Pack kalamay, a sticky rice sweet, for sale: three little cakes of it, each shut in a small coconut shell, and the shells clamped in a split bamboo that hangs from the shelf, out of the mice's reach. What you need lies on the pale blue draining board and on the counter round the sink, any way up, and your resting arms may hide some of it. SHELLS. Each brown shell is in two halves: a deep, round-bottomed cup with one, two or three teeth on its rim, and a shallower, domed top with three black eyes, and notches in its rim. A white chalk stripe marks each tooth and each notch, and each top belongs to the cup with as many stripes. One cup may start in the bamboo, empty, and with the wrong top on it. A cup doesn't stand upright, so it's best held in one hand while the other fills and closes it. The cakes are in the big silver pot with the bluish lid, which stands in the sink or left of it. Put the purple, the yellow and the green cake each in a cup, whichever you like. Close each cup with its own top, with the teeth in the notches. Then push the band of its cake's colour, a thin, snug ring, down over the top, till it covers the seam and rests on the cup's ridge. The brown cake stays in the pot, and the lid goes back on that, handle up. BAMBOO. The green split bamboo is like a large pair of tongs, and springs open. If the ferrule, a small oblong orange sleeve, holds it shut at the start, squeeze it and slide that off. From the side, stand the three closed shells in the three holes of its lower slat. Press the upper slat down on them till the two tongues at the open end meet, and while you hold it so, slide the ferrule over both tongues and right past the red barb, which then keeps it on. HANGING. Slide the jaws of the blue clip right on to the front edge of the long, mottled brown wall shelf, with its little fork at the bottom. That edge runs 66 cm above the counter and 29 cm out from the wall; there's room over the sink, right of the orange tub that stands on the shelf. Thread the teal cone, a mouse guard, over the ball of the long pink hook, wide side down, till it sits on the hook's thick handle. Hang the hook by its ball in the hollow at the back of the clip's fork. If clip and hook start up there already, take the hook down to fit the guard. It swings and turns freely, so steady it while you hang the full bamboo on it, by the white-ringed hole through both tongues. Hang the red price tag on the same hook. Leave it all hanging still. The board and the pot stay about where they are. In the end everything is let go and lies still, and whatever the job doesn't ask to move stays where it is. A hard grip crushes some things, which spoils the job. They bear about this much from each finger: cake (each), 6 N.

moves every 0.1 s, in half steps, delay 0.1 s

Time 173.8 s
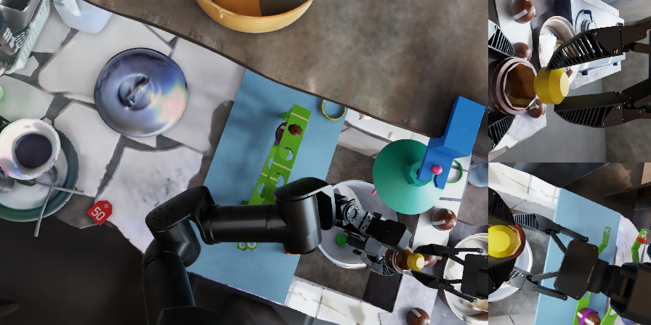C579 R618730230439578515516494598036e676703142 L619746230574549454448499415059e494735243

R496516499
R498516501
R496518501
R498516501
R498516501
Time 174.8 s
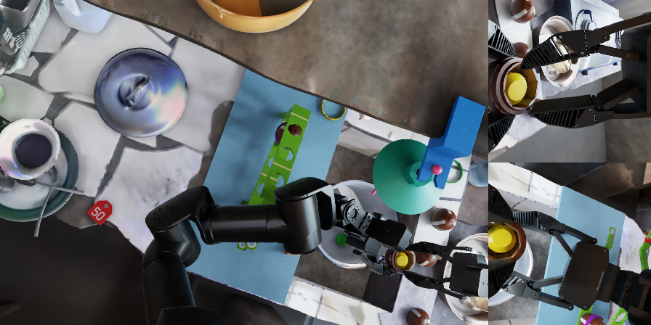C579 R617735231439578514516494599043e676704141 L619746230574549454448499415059e494735243

hold
hold
hold
R502490499
R504478499
R504472499500500500528
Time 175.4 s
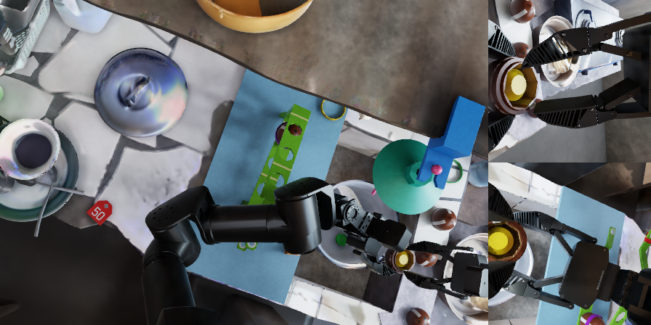C579 R617734231439578514516494599044e676704141 L619746230574549454448499415059e494735243

R505470497500500500528
R505470497500500500522
R504470499501500498508
R502482499
R501492498
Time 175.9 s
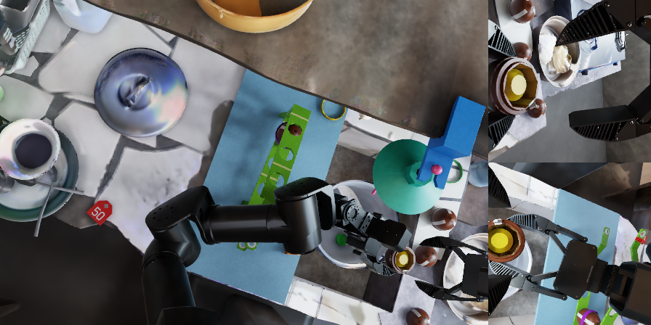C579 R619727230439578515517494598072e677702142 L619746230574549454448499415059e494735243

hold
hold
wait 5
R518526511498510499500e494512492
R564586525493532496500e480534472
R604640521487548495500e467550452
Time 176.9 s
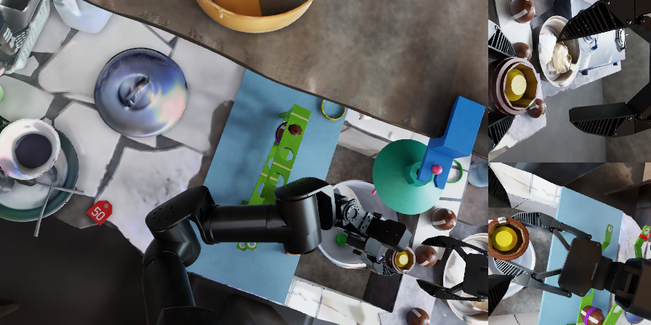C579 R624734233443580519526495597072e676704140 L619746230574549454448499415059e494735243

R589630498485540496500e468538455
R541566492490520499500e485516478
R511516499
hold
hold
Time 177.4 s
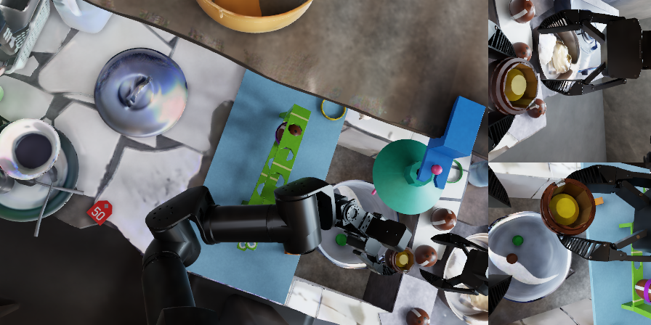C579 R635750233448582523542501591072e669712132 L619746230574549454448499415059e494735243

hold
R532538512502518499500e485518488
R601632516501558496500e449556456
R652720471491586494500e416576426
R628706428483574494500e421556430
R556604444486534496500e462522465
R514522485496506499500
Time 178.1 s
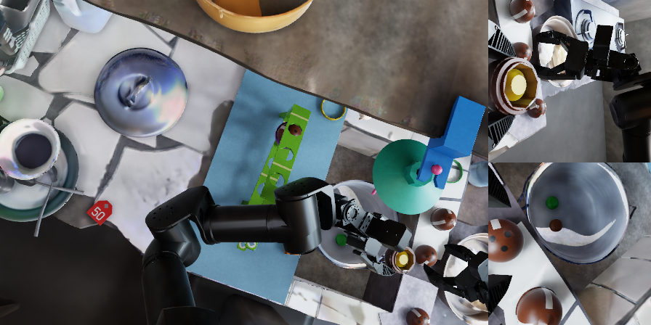C579 R661787227470587540581500559072e658721123 L619746230574549454448499415059e494735243

hold
hold
hold
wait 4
R495508503500502500500
R490518506
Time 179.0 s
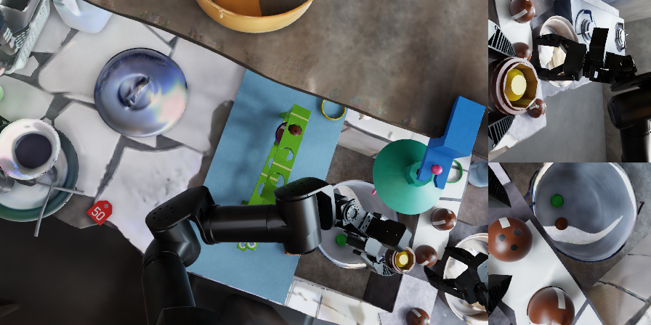C579 R661787228470587540581500559072e657722123 L619746230574549454448499415059e494735243

R491516504
R493516504500502500500
R494518507
R493518504
R497516505
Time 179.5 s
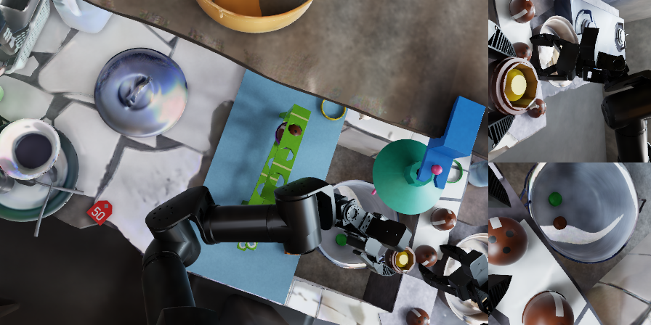C579 R659791229471587540581500558072e657723124 L619746230574549454448499415059e494735243

R496516507
R494516507
R495512505
R497506503500502500460
R498504501500502500460
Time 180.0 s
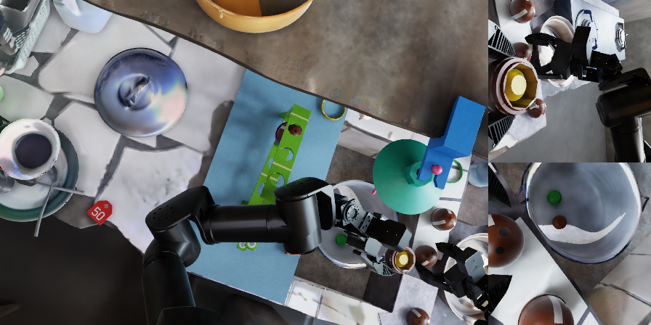C579 R659793230471587541581500558065e656725125 L619746230574549454448499415059e494735243

R498502501500500500460
R498502499500500500460
R500502500500500500460
R500502500500500500460
R500490500
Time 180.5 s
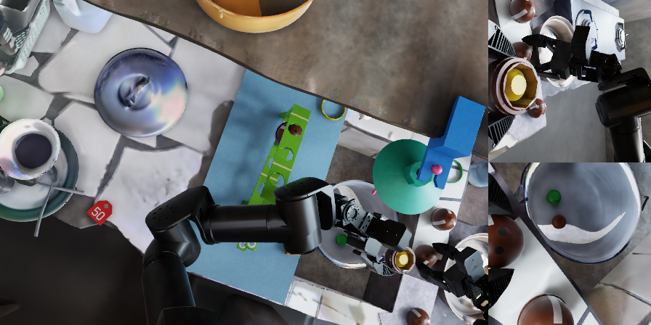C579 R659793230471587541581500558059e656725125 L619746230574549454448499415059e494735243

R500478500
R498478499
R498478499
R499474498
R500478500
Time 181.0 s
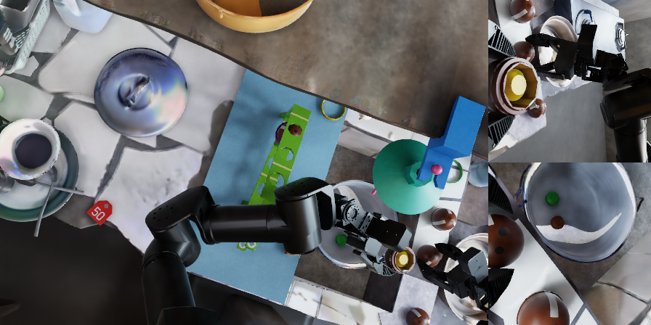C579 R659788230471587541582500558059e657724125 L619746230574549454448499415059e494735243

R498490499
R496498499
hold
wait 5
R485462519505492503490e510494509
R443370553516472510490e536478530
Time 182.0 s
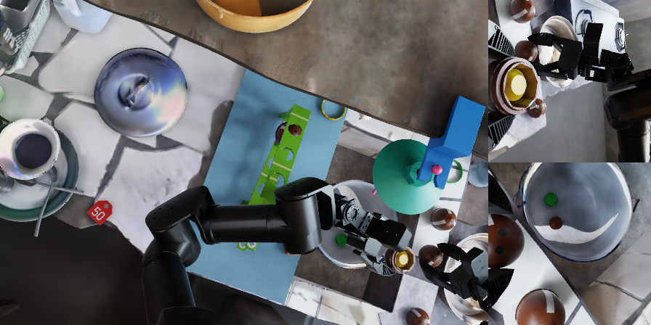C579 R657785231468586540580502560059e660721127 L619746230574549454448499415059e494735243

R398272566526448513490e561456553
R371236535525432508490e571438562
R375276486517434498490e561436553
R417362470510454494490e537452532
R467444485505480495490e515480512
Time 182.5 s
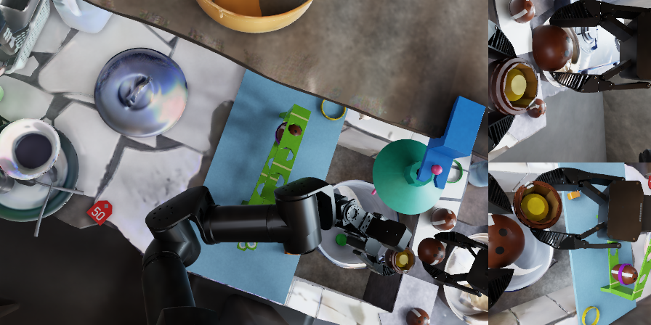C579 R628734234444578529542496591059e671711136 L619746230574549454448499415059e494735243

R496488499
hold
hold
hold
R478496496499496504490e501502504
R438490484497486510490e503500513
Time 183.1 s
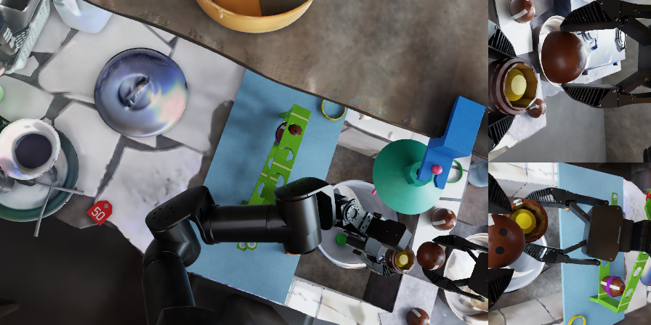C579 R626732233443578528539496592059e673709138 L619746230574549454448499415059e494735243

R431488480497484512490e505498514
R463494490498492506490e502498507
R494498500
hold
hold
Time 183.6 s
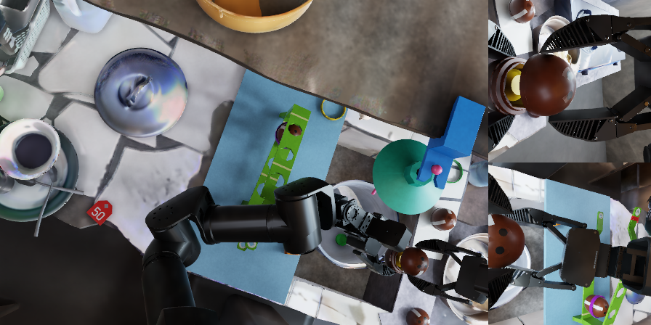C579 R618731231438575522533499594059e673709140 L619746230574549454448499415059e494735243

hold
R498510499
R494520500501500498490
R494522500
R494516498
R496514499
R498514501
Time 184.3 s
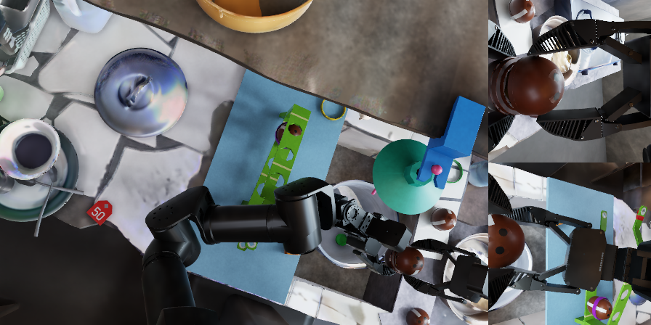C579 R617735231438575523533499594059e673710139 L619746230574549454448499415059e494735243

R498512501
R498512501
R499508502500500500516
R500504500500500500516
R502502501500500500514
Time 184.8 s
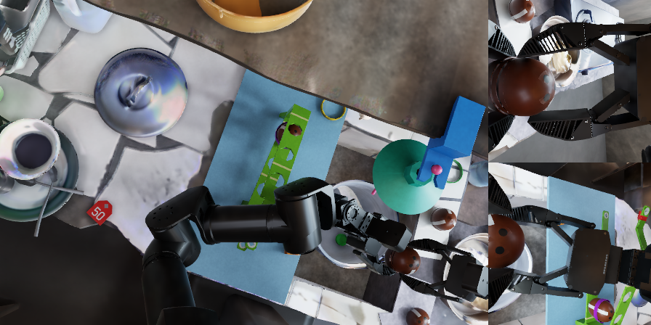C579 R616737231438575522533499595068e672710139 L619746230574549454448499415059e494735243

R502502501500500500506
hold
hold
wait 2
R504488499500500500508
R509478498500500500508
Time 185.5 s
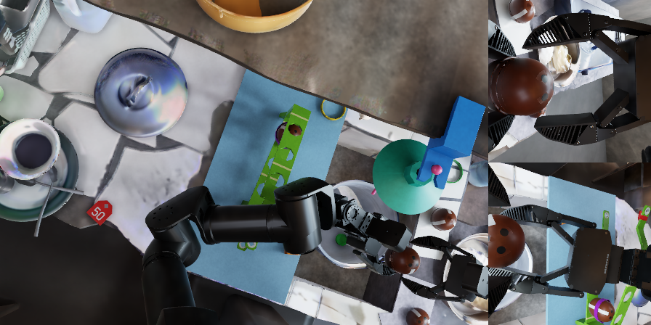C579 R616736231438575522533499595075e672710139 L619746230574549454448499415059e494735243

R508482500500500500507
R507480498
R509476496
R509480498
R507480498
